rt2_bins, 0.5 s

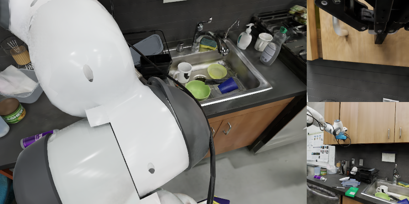R 761 105 681, 82 28 -50, 32 -95 -1, 1. Camera 0 19 927, 57 -21 -79, -34 -94 1

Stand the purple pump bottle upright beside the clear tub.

0 87 138 105 140 147 116 139
